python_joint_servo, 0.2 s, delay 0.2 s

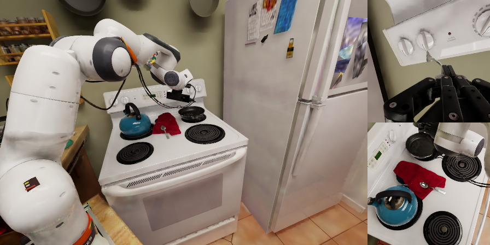R joints 2 27 19 -87 116 169 -115, 820 242 256, 81 51 -28, -46 86 24, 3. Camera 39 -435 462, 67 60 -43, 64 -77 -9
arm.servo_j([0.031, 0.465, 0.338, -1.517, 2.026, 2.947, -2.013])
arm.gripper.move(0.003)

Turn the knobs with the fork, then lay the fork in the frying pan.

arm.servo_j([0.024, 0.471, 0.342, -1.513, 2.019, 2.942, -1.999])
arm.gripper.move(0.000)
